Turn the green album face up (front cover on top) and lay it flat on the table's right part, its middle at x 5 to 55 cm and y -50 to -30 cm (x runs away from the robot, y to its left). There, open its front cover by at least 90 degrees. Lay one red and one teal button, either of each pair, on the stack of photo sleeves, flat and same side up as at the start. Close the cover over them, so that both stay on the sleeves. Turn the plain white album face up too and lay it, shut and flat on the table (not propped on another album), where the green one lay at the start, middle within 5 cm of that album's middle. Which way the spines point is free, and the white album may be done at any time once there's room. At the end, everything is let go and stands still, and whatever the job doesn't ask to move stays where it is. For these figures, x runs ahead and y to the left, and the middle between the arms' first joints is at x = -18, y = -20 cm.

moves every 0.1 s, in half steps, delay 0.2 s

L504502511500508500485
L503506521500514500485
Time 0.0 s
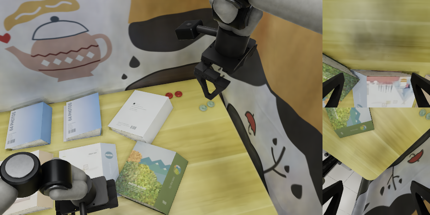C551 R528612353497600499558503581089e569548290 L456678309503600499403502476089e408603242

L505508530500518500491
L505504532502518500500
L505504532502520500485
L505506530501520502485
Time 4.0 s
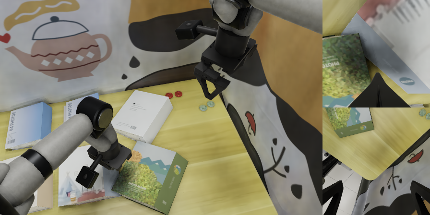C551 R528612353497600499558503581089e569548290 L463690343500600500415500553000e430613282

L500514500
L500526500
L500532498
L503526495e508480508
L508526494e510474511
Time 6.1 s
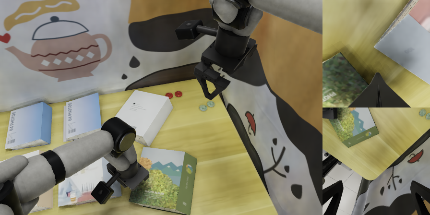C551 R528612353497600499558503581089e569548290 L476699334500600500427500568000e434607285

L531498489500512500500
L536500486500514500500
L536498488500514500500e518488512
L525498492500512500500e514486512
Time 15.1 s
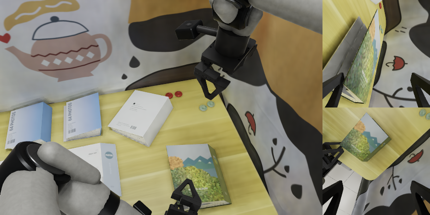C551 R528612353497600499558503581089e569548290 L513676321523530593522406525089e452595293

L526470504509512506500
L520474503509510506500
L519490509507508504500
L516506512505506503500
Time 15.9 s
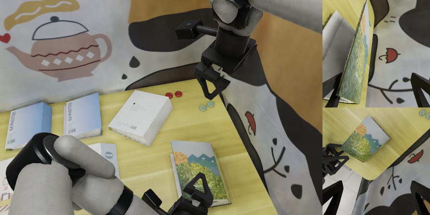C551 R528612353497600499558503581089e569548290 L519671324530523592531406513089e458593296

L508512510e521494505
L507506506502502500500
L501508502501502502479
L498512500501502506479
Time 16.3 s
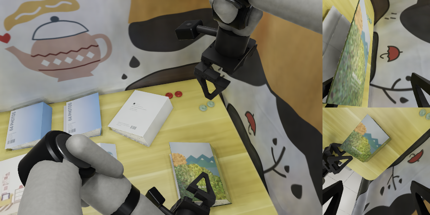C551 R528612353497600499558503581089e569548290 L521673326532522592532406512089e461594297

L498510500502502507488
L498510500
L497512497501500504480
L497512497501500506479
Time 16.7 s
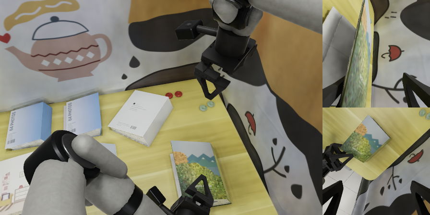C551 R528612353497600499558503581089e569548290 L521675326533522592535407510066e463594297

L497512497502502509488
L497510497502502507500
L499510498502500507479
L499510498502500507479
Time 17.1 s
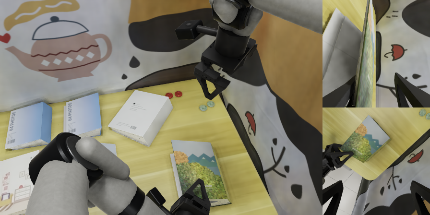C551 R528612353497600499558503581089e569548290 L521677326533522592538408508045e463596297

L502508499501502506464
L506502499501502506478
L506498501501500504490
L506494501
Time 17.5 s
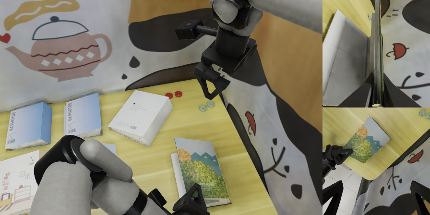C551 R528612353497600499558503581089e569548290 L521678325533522592542410507008e464599298

L503494503
L503494503e506492501
L504496501
hold
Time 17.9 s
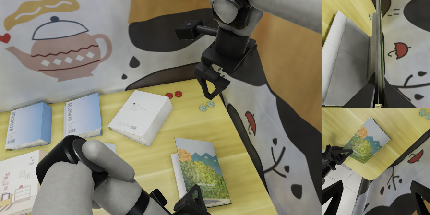C551 R528612353497600499558503581089e569548290 L521678325532523592544410507004e465599298

hold
hold
hold
L503488497491500494496
L508480492480498487496
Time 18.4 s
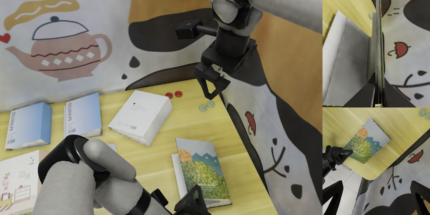C551 R528612353497600499558503581089e569548290 L521678325532523592544411507004e465598298

L509474488479500487496
L507474489477496484496
L504472491475494484496
L506474493480494487496e502432482
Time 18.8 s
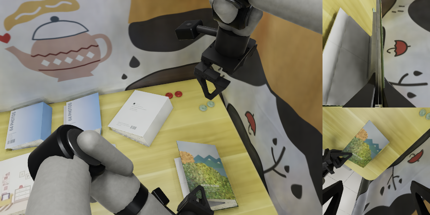C551 R528612353497600499558503581089e569548290 L523675323533532589537409519004e465589297

L503474495482494488496e507432479
L506472493479492487496
L508474492479492487496
L505472497479490487496
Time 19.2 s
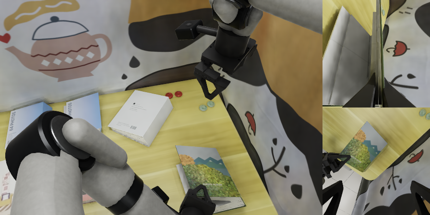C551 R528612353497600499558503581089e569548290 L524671321533542585526410534004e464578293

L505472495473486483496e483448467
L505478497482490488496e498454473
L502480499482490490496
L503484495475486486496
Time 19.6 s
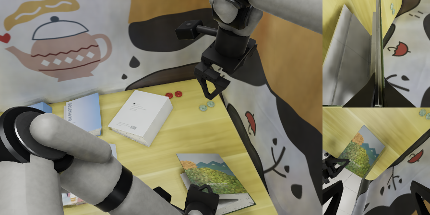C551 R528612353497600499558503581089e569548290 L526666320531552579514415550004e459570289

L505482495469482482496
L505484497469480482496e475482477
L505486497467478482496e478488482
L504486501469478482496
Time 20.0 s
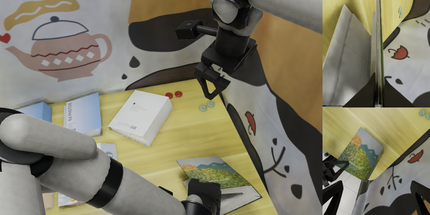C551 R528612353497600499558503581089e569548290 L527664320529562573500424565004e456566285

L502488507473476483496
L499494512473472483496
L501498513476470482496
L503498513476470482496
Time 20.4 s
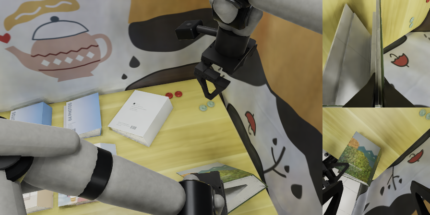C551 R528612353497600499558503581089e569548290 L528661320526573564481439577004e452565283

L503498513478470482496
L502496517480468481496
L500500516482468481496
L500500516482468481496
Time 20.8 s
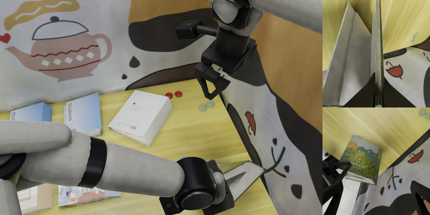C551 R528612353497600499558503581089e569548290 L528661322522580556458456579004e449568284

L502500517482468479496
L503502515482468479496
L501504515484468480496
L503504515485468478496
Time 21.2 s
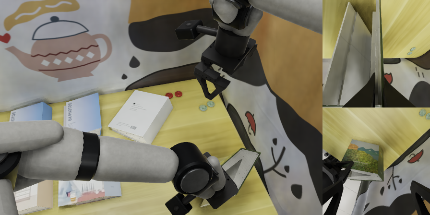C551 R528612353497600499558503581089e569548290 L529661325521584550437472572004e447571285

L503502513486468474496
L502502511486470474496
L501500504486472474496
L506498501486472472496
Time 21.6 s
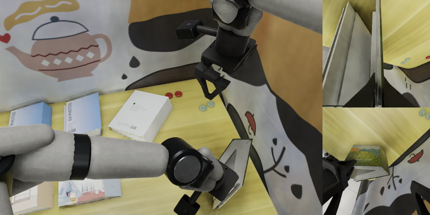C551 R528612353497600499558503581089e569548290 L529662327523586546420490559004e443576285

L507494496487472470496e462538487
L510492486487474468496e462540485
L511496480487474468496
L509500478489472469496
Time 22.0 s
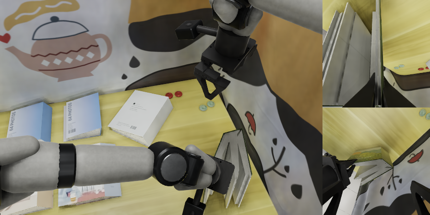C551 R528612353497600499558503581089e569548290 L530662328530585544410510542004e437582283

L511506470491474469496
L512508468491476469496
L511510470495478470496
L513510472497478470496
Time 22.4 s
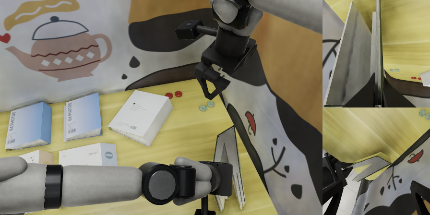C551 R528612353497600499558503581089e569548290 L531663324538581545408531522004e431590280

L516504477497486477496
L514504477497488477496
L513504479500486473496
L514506477500486473496e496528493
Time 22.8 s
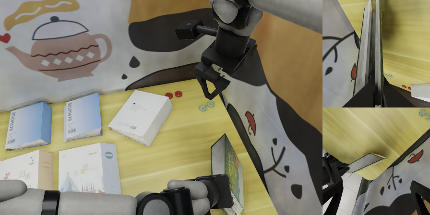C551 R528612353497600499558503581089e569548290 L532666319543576548411546507004e428598277

L514510475500488475496e499528496
L515506481504490474496
L516508483505490472496
L513516480502490474496
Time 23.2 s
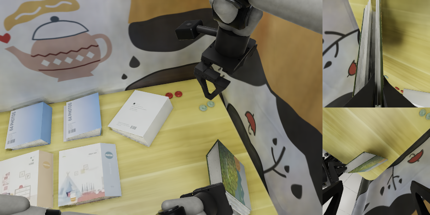C551 R528612353497600499558503581089e569548290 L533669316549569553419559498004e427604275

L512516482502492476496
L513510487504494476497
L513506489505496479496
L511508490505496481496
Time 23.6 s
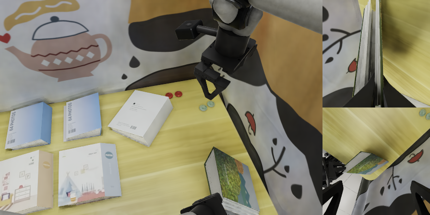C551 R528612353497600499558503581089e569548290 L534673312555561557429570493004e427612273

L510506494504498482496
L508506494504500484496
L507504496504500484497
L505504495503498486496
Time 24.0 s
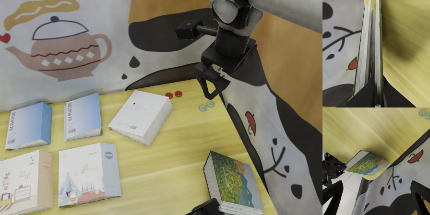C551 R528612353497600499558503581089e569548290 L535676311559554560438578492004e427619271

L503504497503498486496
L503500497503500488496
L502502499504500491496
L502502500504500493496
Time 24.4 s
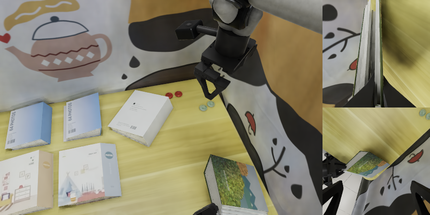C551 R528612353497600499558503581089e569548290 L536678310563549561444582492004e427623269

L500502502502500492496
L500504502502500492496
L500504500502500490496
L501504496502502490497
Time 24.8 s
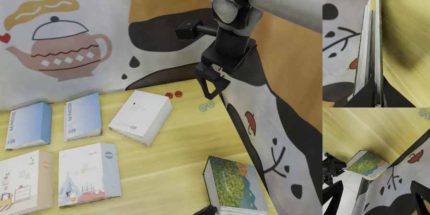C551 R528612353497600499558503581089e569548290 L536679310564546562447584493004e427625268

L501504496502502492496
L502504499502502492496
L502504499502502492496
L503502497499502494497
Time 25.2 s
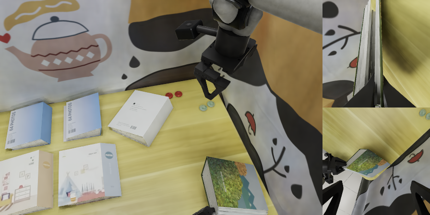C551 R528612353497600499558503581089e569548290 L535681310566542563451587494004e427626267

L503500497
L503498497
L503498497
L503498497
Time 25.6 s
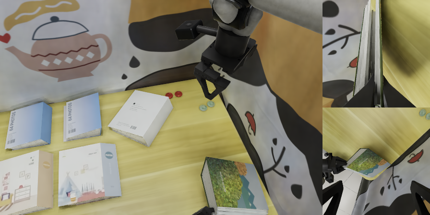C551 R528612353497600499558503581089e569548290 L535682311567541563452588494004e427627266

L503498497
L503498497
hold
hold
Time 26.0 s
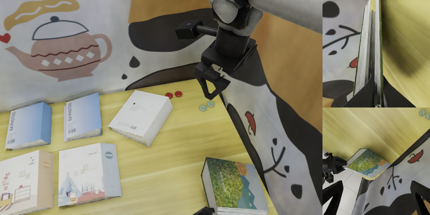C551 R528612353497600499558503581089e569548290 L536682310567540562453588494004e427627266

hold
L496510499501500494496
L492522498503500488497
L488528499503498488497
L486530497486496499519
L484532496468492507519
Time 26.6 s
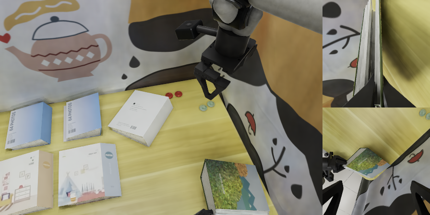C551 R528612353497600499558503581089e569548290 L535684310570535562458591495004e427629265

L482536496465492510521
L489522502474494506509
L489522502478496507505
L492520500482496506500
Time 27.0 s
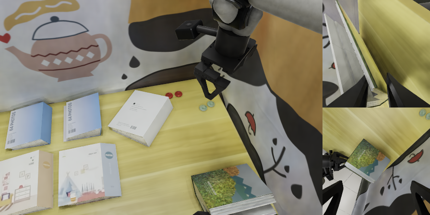C551 R528612353497600499558503581089e569548290 L533690309566548558457587477025e426630263

L494518501485496505500
L487512495489498504505
L479506485493500502504
L476502482
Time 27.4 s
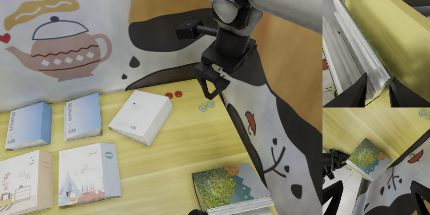C551 R528612353497600499558503581089e569548290 L531694309563556553455582466028e425629263

L475500484
L478498480
L476498478
L483496484
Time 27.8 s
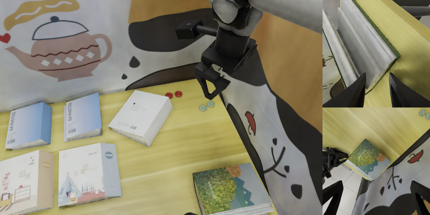C551 R528612353497600499558503581089e569548290 L526695306562558552455581464030e423626261

L481496491500508500500
L479494495502514500500
L475498500501510502500
L483500512502514500500
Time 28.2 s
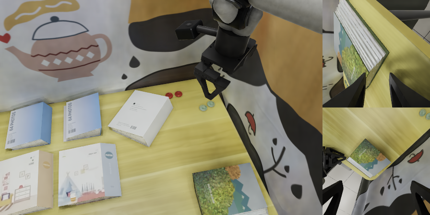C551 R528612353497600499558503581089e569548290 L523695303565558549454582465030e421623259

L491502519500518500500
L488502526501518502500
L491500520502518500500
L494500517502516500494
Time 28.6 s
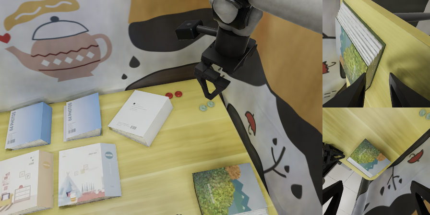C551 R528612353497600499558503581089e569548290 L521694304571557542451582470031e419618259

L494500517502514500494e501496506
L497500514502514500500e501498506
L495502513502512500500
L496506507500512502500
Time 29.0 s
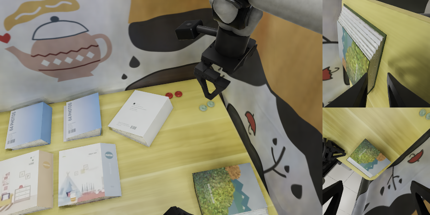C551 R528612353497600499558503581089e569548290 L520693308575556535449583477025e420616261

L498502510500512500500
L497498514502508500500
L497500512501508502500
L498500508500510500500
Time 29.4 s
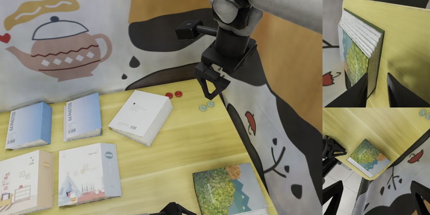C551 R528612353497600499558503581089e569548290 L519694309578555529448583481025e420616263

L496500516502510500500
L495500513502510500500
L497500512502510500500
L497500514502510500500
